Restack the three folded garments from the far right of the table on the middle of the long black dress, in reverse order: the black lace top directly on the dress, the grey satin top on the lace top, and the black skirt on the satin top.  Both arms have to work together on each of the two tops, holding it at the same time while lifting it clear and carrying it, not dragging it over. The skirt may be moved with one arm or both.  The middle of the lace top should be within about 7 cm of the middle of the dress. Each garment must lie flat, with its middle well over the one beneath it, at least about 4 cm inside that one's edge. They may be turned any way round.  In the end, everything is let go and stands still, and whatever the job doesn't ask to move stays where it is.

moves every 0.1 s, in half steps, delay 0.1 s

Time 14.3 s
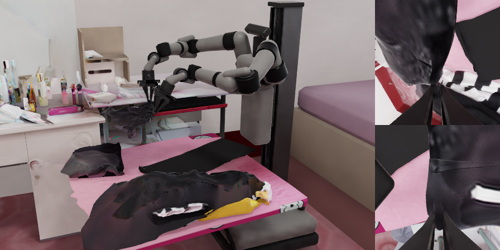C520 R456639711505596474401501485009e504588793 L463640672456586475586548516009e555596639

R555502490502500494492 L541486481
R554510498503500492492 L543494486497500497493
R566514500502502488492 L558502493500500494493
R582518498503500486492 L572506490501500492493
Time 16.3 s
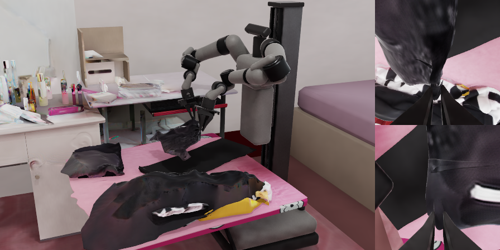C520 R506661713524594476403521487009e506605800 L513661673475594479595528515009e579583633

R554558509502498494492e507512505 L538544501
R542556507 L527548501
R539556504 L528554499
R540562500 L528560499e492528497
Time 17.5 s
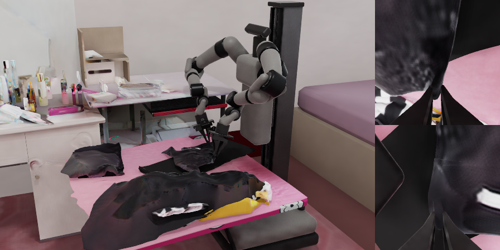C520 R523691713528593478404525486009e508616799 L528689673476594478595528516009e577597632

R499510496 L500512500
R499506496 L502508501
R501506496 L505508504
R501508496 L505508504
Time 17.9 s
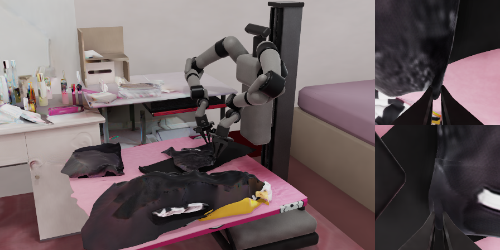C520 R523693713528593478404525486009e507616798 L527691672475594477594529516009e576597632

R501508496 L506510502e492490505
R501508496 L506512502e490488505
R499510496 L506508502
R497508497e496494494 L502504501
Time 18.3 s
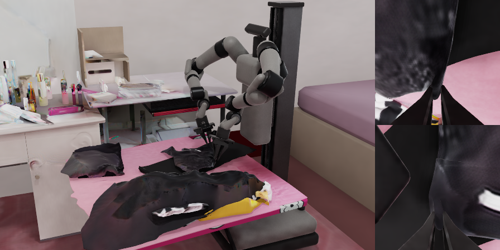C520 R524694713528593478404525486009e507616797 L528693672475594477594529516009e574597633

R497504497e498492495 L501502503
R496500499 L502500505
R496500499 L502500505
R496500499 L502500505
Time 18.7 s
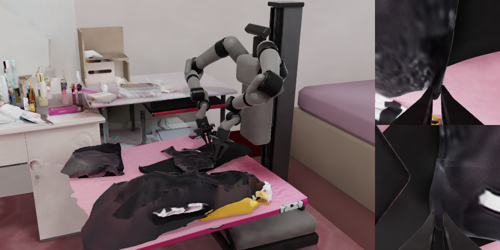C520 R524695712528593478404525485009e507616797 L528694671475594477594529516009e574597633

R496500499 L503500503
L503500503
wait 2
R498498499500500500522 L501498503500502500522
R498498499500500500522 L501496503500502500522
R496478499500500500519 L499478502500500500518
R494458504 L491454495
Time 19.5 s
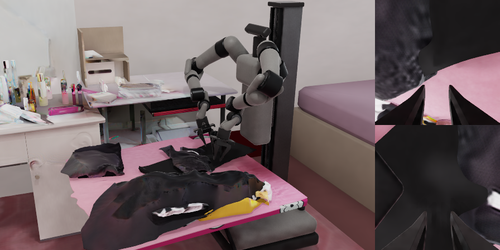C520 R524695712528593477404526485028e507615796 L529694673476595479595527515028e574596633

R468434501501500504500 L464432481e509428510
R434424502499500508500 L439422467495498507500e509416516
R420440505498500510500 L420432469493498512500
R424462509498500510500 L421454471493496512500
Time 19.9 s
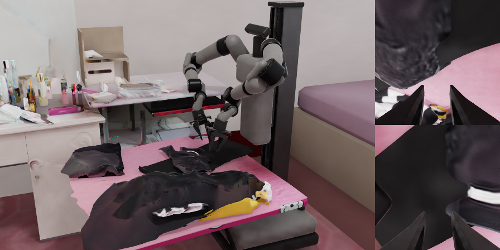C520 R517683710526593476404522484029e506608797 L523682672475595480595528515029e575586635

R428472510497500509500 L429470479495496509500
R424476511496500511500 L432476488495498509500
R419476507495500513500 L423474489495498513500
R421480508495500513500 L426478488496496511500
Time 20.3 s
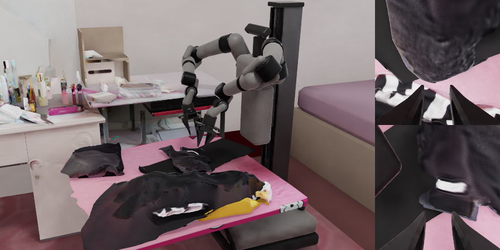C520 R503678711520594472403515483029e507600799 L509677670470593478593534516029e571583636

R446484508497500508500 L449486488495496507500e477496511
R446488508499500508500 L450492492496498505500e474500512
R437488505497500509500 L437490492497498508500
R420486505495500513500 L419482488495498513500
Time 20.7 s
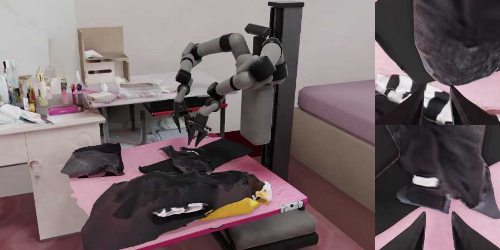C520 R491676711514594469402509482029e507597800 L499675669467591476591538517029e566584638

R447488504497500508500 L443486492497500509500
R447494506499500508500 L451498495498498506500
R436494500497498509500 L435498491497496508500
R419494501495500513500 L418496492496498511500
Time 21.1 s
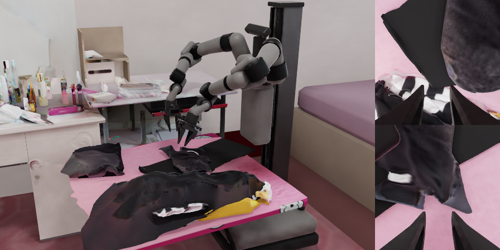C520 R478675711508594467402501481029e507596800 L488674668462589474589543517029e561585640

R452494498497498508500 L446498496497500508500
R457498495498498506500 L448500496497498508500
R441500493497498508500 L434502493497498508500
R423500496496500511500 L417500494497498509500
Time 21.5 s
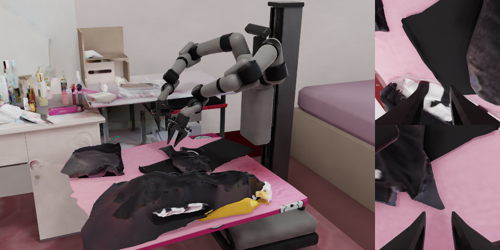C520 R466674710501593464402494480029e506597798 L476674667458587473587547517029e555589642

R452502498498500506500 L446500497497498508500
R457504495498498506500 L448500498499498508500
R444502490495496509500 L434504493498498510500
R425502494496498511500 L419500490496496511500
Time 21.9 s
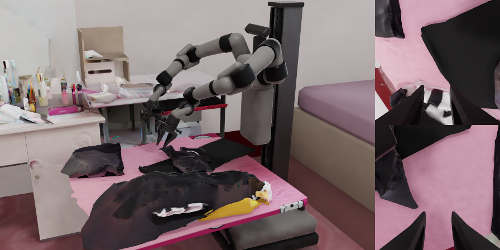C520 R454675709496592461403487480029e504599795 L465675667454585473584551518029e549593646

R453504500 L446500496498498506500
R457504495498500506500e492526487 L449502501498500506500
R445502489495498507500e490530481 L434502493497498509500
R432506495495498509500 L427500491497496509500
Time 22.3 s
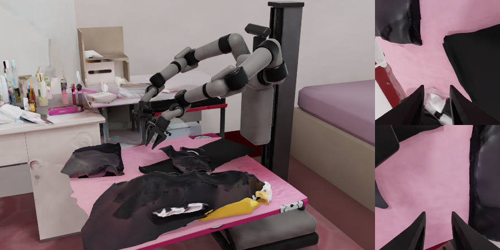C520 R441675708489591459404480479029e503603792 L453676667450582471582555517029e544596650

R456510499 L449500499500498506500
R466504494499500504500 L458500500500498506500
R467500492498498506500 L460500494498498506500
R468498495 L463500491496496505500
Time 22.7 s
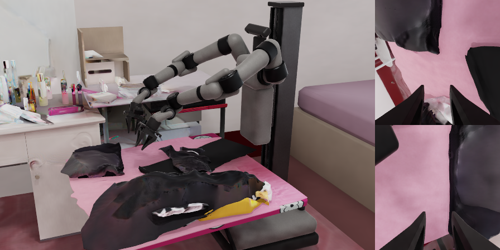C520 R431676707485589457406474479029e501607788 L443677667447580471579559518029e539600655

R474502501499500502500 L470500495
R479502499 L474498497
R484500498499500502500 L479498494499498504500e494516504
R487500500 L482496491e497516501
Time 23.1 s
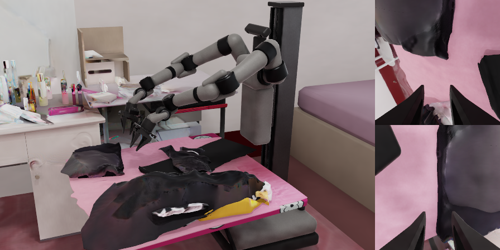C520 R426676707483588456406472479029e500608785 L437677667446578470578560517029e536602659

R489500500 L488502491
R489500500499500502500 L491500490
R492498499 L486496491
R491500501 L486494493499498504500
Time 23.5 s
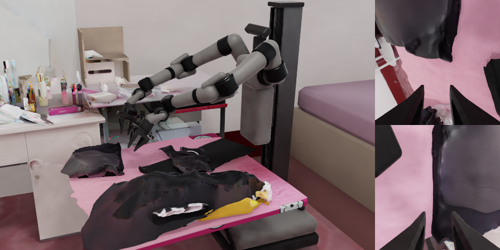C520 R424677706482588455407471479029e500609783 L435678667445578470577561517029e536605660

R489498502 L488496493
R493498502 L492498493
L495496490
L495494490
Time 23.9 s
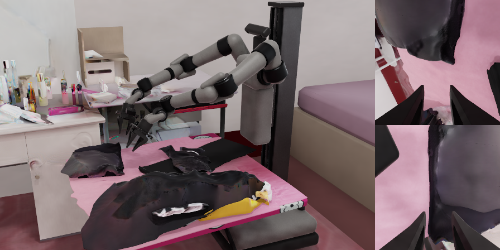C520 R422677706482587455407470479029e500609782 L434678667445578470577561517029e535605661

L495494490
L495494490
L496496492
L500498494
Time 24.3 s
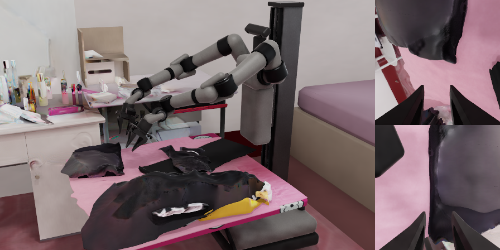C520 R422677706482587455407470479029e499609782 L433678666445577469577562517029e535605660

hold
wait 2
Le507526486
Le515552476
L506510500e520568473
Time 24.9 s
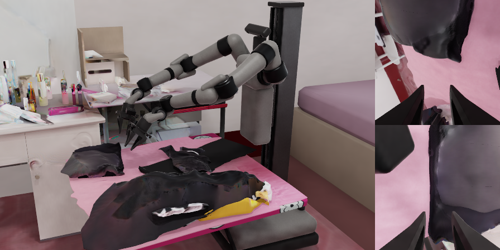C520 R422677706482587455407470479029e499609782 L432676666443576469576563517029e536608659

L510516495e523576478
L508508495503496497500e525582484
L504500499507496498500e527586491
L508504496505496498500
